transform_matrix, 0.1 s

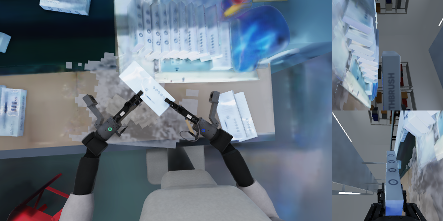R 324 51 135, 61 79 0, 0 0 -100, 29. L 355 157 132, 68 -73 0, 1 0 100, 45. Camera 277 63 701, 2 0 -100, -5 -100 0
right matrix: 0.791 -0.002 0.611 0.324 -0.611 0.000 0.791 0.051 -0.001 -1.000 -0.001 0.135; gripper: 0.029
left matrix: 0.732 0.006 0.681 0.355 0.681 0.000 -0.732 0.157 -0.004 1.000 -0.004 0.132; gripper: 0.045

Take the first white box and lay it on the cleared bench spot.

right matrix: 0.792 -0.001 0.611 0.325 -0.611 0.000 0.792 0.051 0.000 -1.000 -0.001 0.135; gripper: 0.014
left matrix: 0.728 -0.003 0.685 0.360 0.685 0.004 -0.728 0.151 0.000 1.000 0.005 0.135; gripper: 0.014
